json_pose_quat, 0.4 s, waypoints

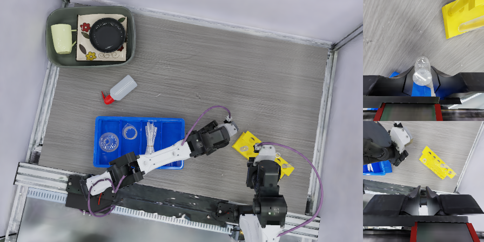R 178 -273 271, 52 9 -85, 16 -99 0, 16. L 272 -119 59, 30 -31 -90, -73 -68 -1, 45. Camera 147 -22 1526, 12 1 -99, 18 -98 1
{"right": {"position": [0.178, -0.273, 0.271], "rotation": [0.025, -0.958, -0.079, -0.274], "gripper": 0.016}, "left": {"position": [0.272, -0.119, 0.059], "rotation": [0.084, 0.893, -0.391, 0.206], "gripper": 0.045}}

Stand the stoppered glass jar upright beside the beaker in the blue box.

{"left": {"position": [0.256, -0.075, 0.165], "rotation": [0.121, 0.850, -0.464, 0.219], "gripper": 0.000}}
